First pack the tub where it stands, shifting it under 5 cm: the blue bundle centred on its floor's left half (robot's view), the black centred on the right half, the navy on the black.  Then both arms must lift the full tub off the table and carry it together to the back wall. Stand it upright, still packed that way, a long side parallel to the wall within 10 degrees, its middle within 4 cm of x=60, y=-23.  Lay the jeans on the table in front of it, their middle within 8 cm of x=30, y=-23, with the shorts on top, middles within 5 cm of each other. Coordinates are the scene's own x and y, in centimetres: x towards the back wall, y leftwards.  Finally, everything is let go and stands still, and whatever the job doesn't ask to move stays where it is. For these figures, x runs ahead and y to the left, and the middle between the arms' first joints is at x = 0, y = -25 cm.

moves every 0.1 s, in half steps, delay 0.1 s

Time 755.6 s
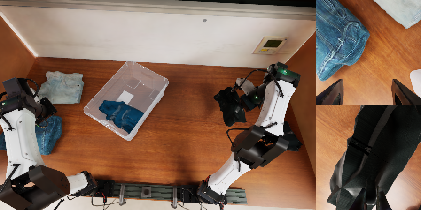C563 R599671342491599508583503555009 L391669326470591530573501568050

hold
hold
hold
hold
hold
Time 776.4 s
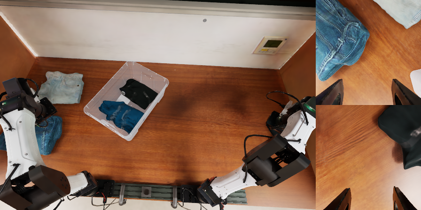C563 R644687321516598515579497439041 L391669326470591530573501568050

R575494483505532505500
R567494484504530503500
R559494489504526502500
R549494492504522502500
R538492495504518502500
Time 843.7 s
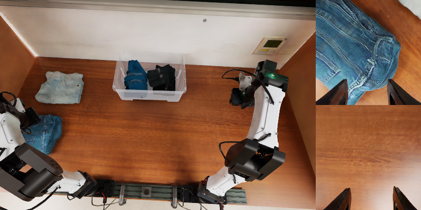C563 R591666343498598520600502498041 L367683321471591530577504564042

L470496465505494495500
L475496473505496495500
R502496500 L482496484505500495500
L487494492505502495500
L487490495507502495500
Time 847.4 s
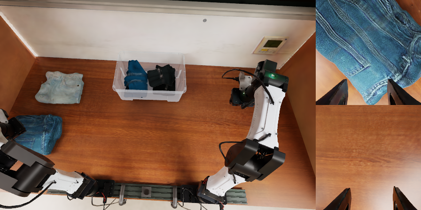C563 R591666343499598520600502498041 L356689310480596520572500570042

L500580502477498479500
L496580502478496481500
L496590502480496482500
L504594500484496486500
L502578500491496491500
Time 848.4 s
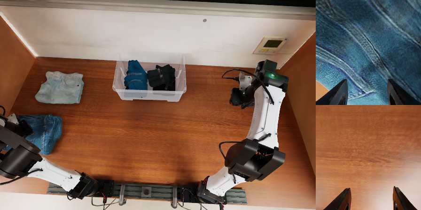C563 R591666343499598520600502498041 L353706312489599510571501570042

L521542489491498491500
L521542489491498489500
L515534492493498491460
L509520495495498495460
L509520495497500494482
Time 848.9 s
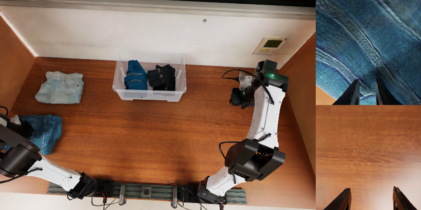C563 R591666343499598520600502498041 L355708312491599508571501570010

L507518491497498494491
L507518491497498494491
L507516493497498494491
L509516493
L509514493
L505490495
L503466496
L498432500500498498491
L491400505
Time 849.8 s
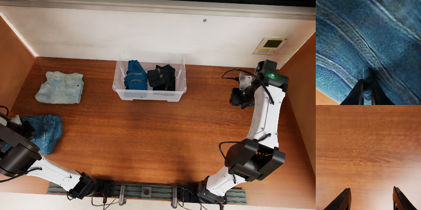C563 R591666343499598520600502498041 L357707311495600505571500570009

L487368512507500511491
L492348513510500515491
L500328520515500522491
L495352525517500526491
L505344526519500528491
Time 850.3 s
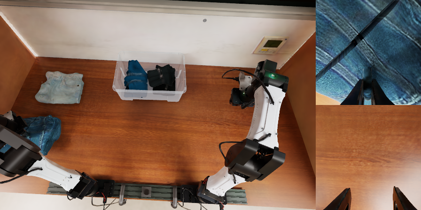C563 R591666343499598520600502498041 L359692311499600502571499570009

L521338522519500524491
L537322522519500524491
L523350521521500526491
L515366520521500526491
L516376516521498522491
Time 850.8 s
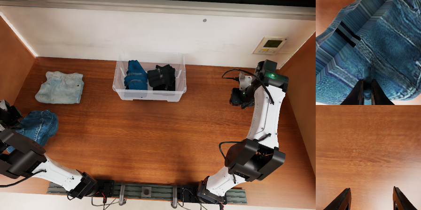C563 R591666343499598520600502498041 L365673313496600503571501571009

L508390515521500524491
L498410514521500524491
L497424504519500520491
L497426504519500520491
L497426504519500520491
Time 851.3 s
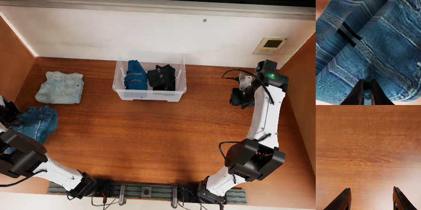C563 R591666343499598520600502498041 L367668314495600504571501571009

L498428504517500520491
L500434502516502518491
L502448502514502512491
L502470502507502507491
L500494502
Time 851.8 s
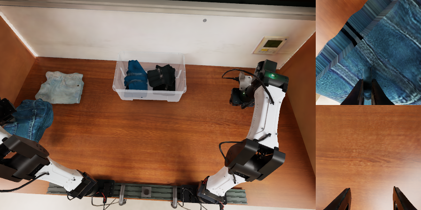C563 R591666343499598520600502498041 L366659315485598511570502571009

L500508500
L500508500
L500508500
L500508500
L500508502
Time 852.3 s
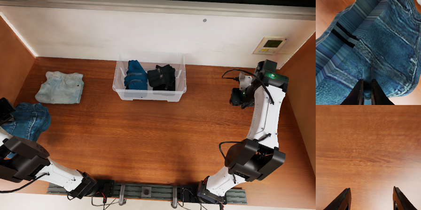C563 R591666343499598520600502498041 L366659315485598511570502571009

L500508502
L500508500
L500508500
L500508500
L498506500
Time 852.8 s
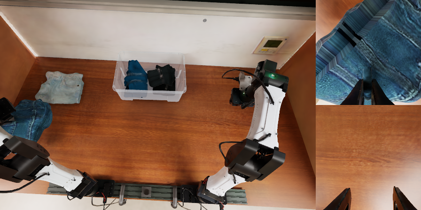C563 R591666343499598520600502498041 L366659315485598511571502571009

L500508500
L500506500
L500506500
L500506500
L500506500
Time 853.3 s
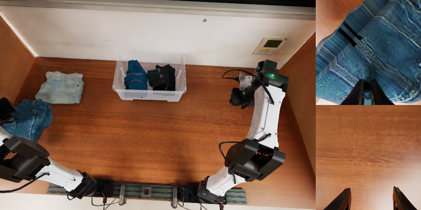C563 R591666343499598520600502498041 L366659315486598511571502571009

hold
hold
hold
hold
hold
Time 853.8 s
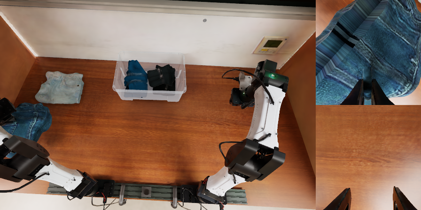C563 R591666343499598520600502498041 L367660315486598511571502571009

hold
hold
hold
hold
hold
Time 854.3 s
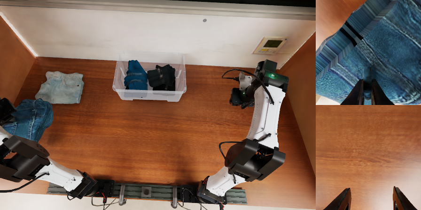C563 R591666343499598520600502498041 L367660315486598511571502571009

hold
hold
hold
hold
hold
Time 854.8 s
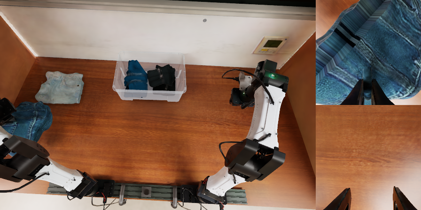C563 R591666343499598520600502498041 L367660315486598511571502571009

hold
hold
hold
hold
hold
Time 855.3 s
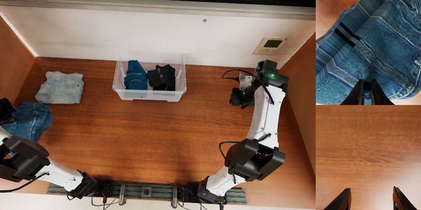C563 R591666343499598520600502498041 L366660315486598511571502571009

L528502501
L559504503
L585498502
L595478499507494505491
L590470495509490507491
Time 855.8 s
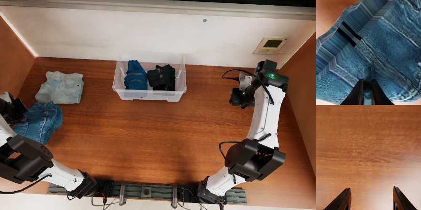C563 R591666343499598520600502498041 L378664317490599509574501568009

L562474493507488507491
L560484493503488506491
L566490494501488506491
L580492494503490506491
L560486493505488505491
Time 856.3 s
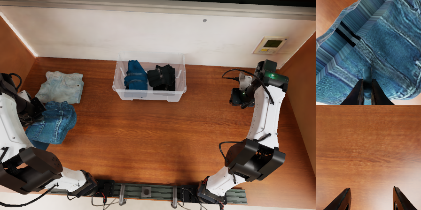C563 R591666343499598520600502498041 L392664318490599509573501568009

L558484493505488505491
L564490494503488506491
L580494494502490504491
L560490493504488503491
L555490491505486505491
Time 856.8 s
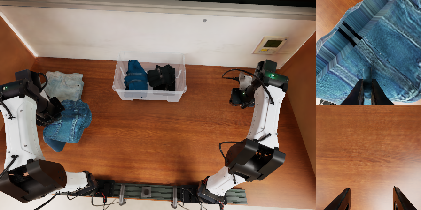C563 R591666343499598520600502498041 L408665319490599509574501567009

L561492491503486506491
L576494493502486504491
L553492492502486504491
L553494490502484504491
L559494491503484506491
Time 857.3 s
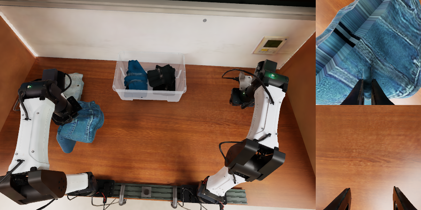C563 R591666343499598520600502498041 L424665320490599509573501569009

L573496491502486504491
L551494490502486504491
L549496490500484504491
L555498491501484506491
L570500494500486504491
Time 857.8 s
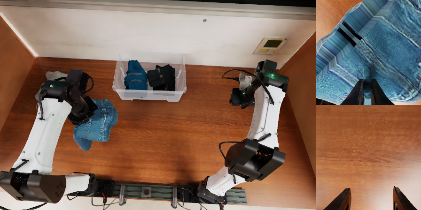C563 R591666343499598520600502498041 L440666320490599510573500569009

L550500496500486504491
L549500502500484504491
L557498505501486506491
L571496508502488504491
L554490510504486503491
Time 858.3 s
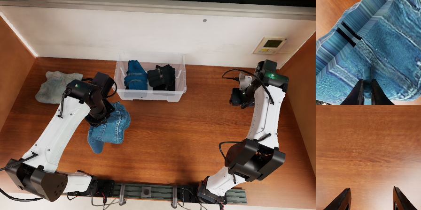C563 R591666343499598520600502498041 L456669319489599507572503569009

L550494512506486503491
L556500513508486503491
L562506511506488503491
L546528515506488501491
L526548515508488501491
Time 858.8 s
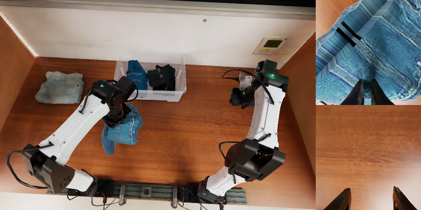C563 R591666343499598520600502498041 L469673320489599507571503571009

L505544507504490503491
L509542493499494508491
L526532497501494506491
L542530497501494506491
L549536492495494505491
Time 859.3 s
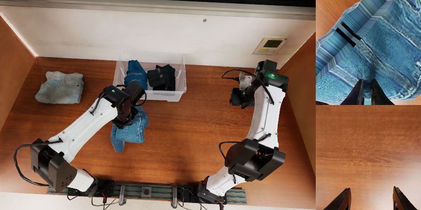C563 R591666343499598520600502498041 L475680322489599512569499572009

L557534491494494503491
L564528492494494501491
L566522496496492498491
L566524496496492498491
L566524498496492498491
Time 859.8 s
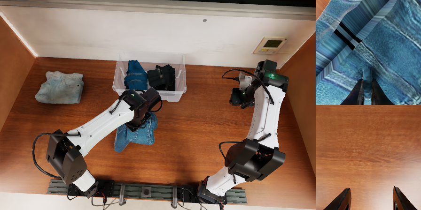C563 R591666343499598520600502498041 L487685320487599510570501571009

L564522498496492500491
L564522500498492500491
L563522501498492500491
L551530502498492500491
L547528502502492498491
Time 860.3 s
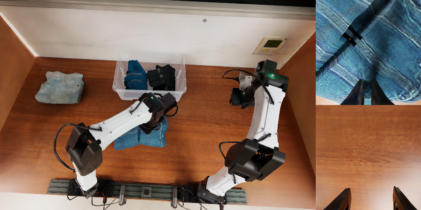C563 R591666343499598520600502498041 L500691320486599508569504572009

L531534502502494498491
L518538502502494498491
L506528501
L495538495495498505491
L493540493495498507491
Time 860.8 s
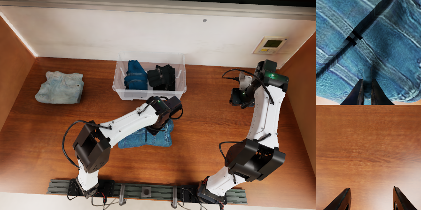C563 R591666343499598520600502498041 L505696321490599510568499574009

L491544493495498507491
L491536493497498506491
L491530493497500506491
L491528495497500506491
L492530497497500506491
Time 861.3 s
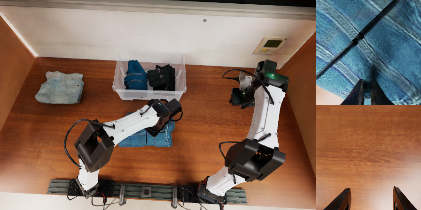C563 R591666343499598520600502498041 L505701321489599510567500574009

L492532497497500506491
L491532495497500506491
L489530495497500506491
L489526495497500506491
L487522495497500506491
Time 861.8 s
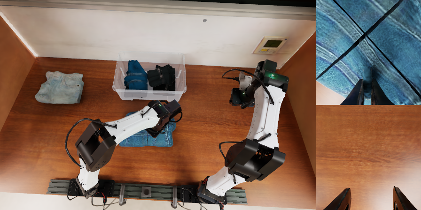C563 R591666343499598520600502498041 L505704321490599510567499574009

L487520495497500506491
L487520495497500506491
L487518495497500506491
L489518495497500506491
L489516495497500506491
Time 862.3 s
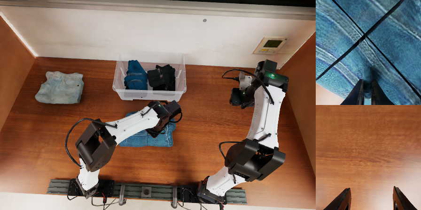C563 R591666343499598520600502498041 L505704321490599510567499574009

L489514495497500506491
L489510495497500506491
L492506497
L494502499
L494500499
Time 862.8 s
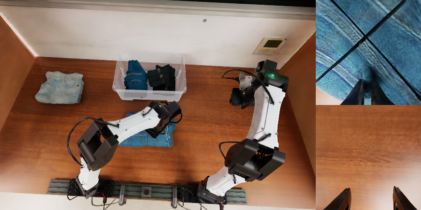C563 R591666343499598520600502498041 L505706321489599509567501574009

L494500499
L494500501
L496500500
hold
hold
hold
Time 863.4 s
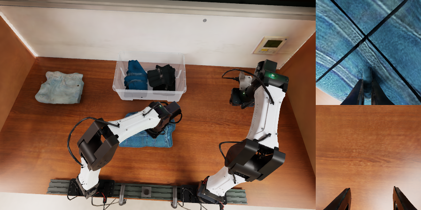C563 R591666343499598520600502498041 L505707320488599508567502574009

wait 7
L500498502502500500533
L500498502502500500533
L504498502502500498522
L508500499
L508500497
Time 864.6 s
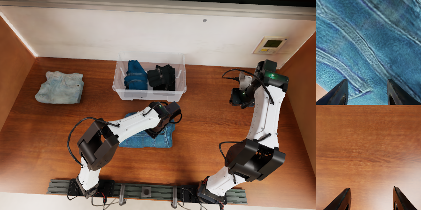C563 R591666343499598520600502498041 L504706321486598510568503574041

L506500497
L504472498
L503444496
L482414514
L462396535507498491500
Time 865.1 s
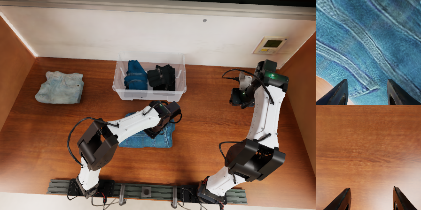C563 R591666343499598520600502498041 L502703319482598507568507573041

L443406545509500491500
L436422552511500491500
L431440549511502495500
L449458532508504497500
L445462529508504501500
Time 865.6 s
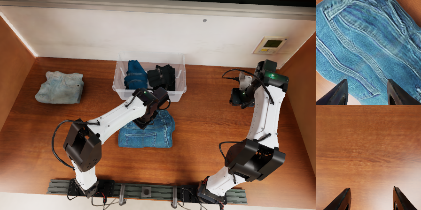C563 R591666343499598520600502498041 L489691328485598509566503575041

L435464528506504501500
L419460534508502503500
L434464524506504501500
L436466522506506503500
L432470524504506503500
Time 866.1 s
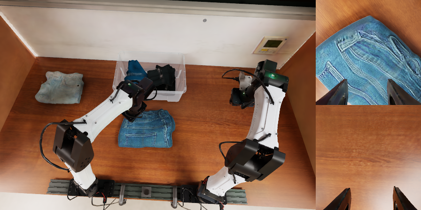C563 R591666343499598520600502498041 L478687334484598511566502575041

L417466530506502503500
L436470522506502503500
L438470522506504503500
L432470524506506503500
L417468532508504503500
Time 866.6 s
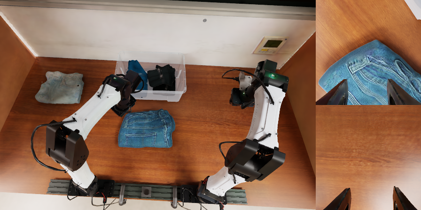C563 R591666343499598520600502498041 L464685340482598511566504575041

L437468526508504503500
L439470526508504503500
L435470532510504503500
L420468542512504503500
L442468537512504503500
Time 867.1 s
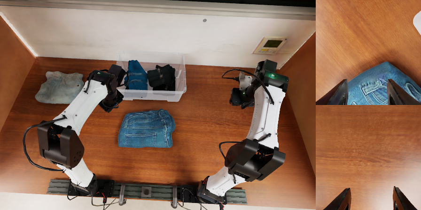C563 R591666343499598520600502498041 L450684344479597511565506575041

L442470539512506503500
L439474544512504503500
L421478550513502505500
L442482539510504503500
L442490539507506505500
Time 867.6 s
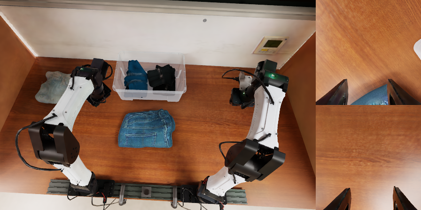C563 R591666343499598520600502498041 L436682351478596515565503576041

L437494544507504505500
L422496552509502505500
L440494537506502503500
L442492537506504503500
L437492544508504503500
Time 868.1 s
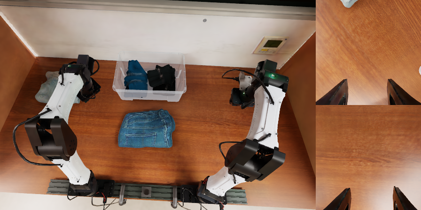C563 R591666343499598520600502498041 L425683356476596516566504575041

L422494552509504505500
L442496539506504503500
L444496539506504503500
L439494544508504503500
L421494550508502503500
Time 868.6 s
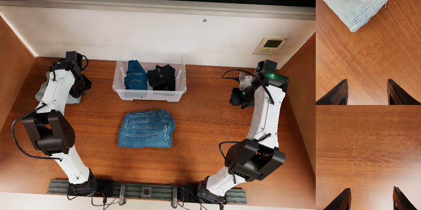C563 R591666343499598520600502498041 L411685364474595519566504575041

L440494537506502501500
L444496539506504501500
L441494545508504501500
L425496549510504503500
L442496535508502501500
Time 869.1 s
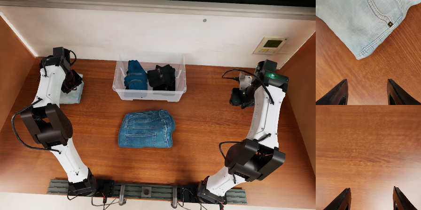C563 R591666343499598520600502498041 L397686371471594520566504575041

L444496535506504501500
L446492541508504501500
L444496537506504501500
L449498528
L460496523
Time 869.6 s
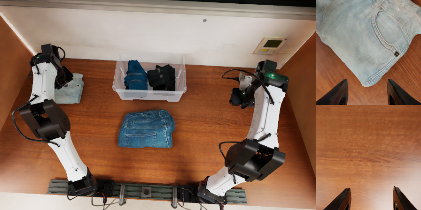C563 R591666343499598520600502498041 L386687377470593522566504575041

L470494522506502499500
L474494519506502499500
L476494517506502499500
L478494517
L480496515
